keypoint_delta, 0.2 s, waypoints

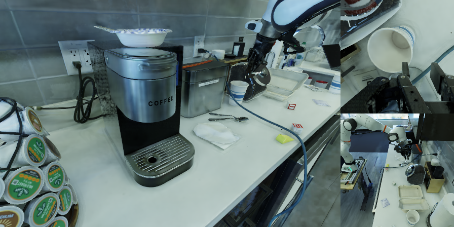R 361 201 735, -5 96 28, -1 28 -96, 34. Camera 387, 1 49 87, 100 -1 0

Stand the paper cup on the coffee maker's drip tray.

R498504503502499501503499501
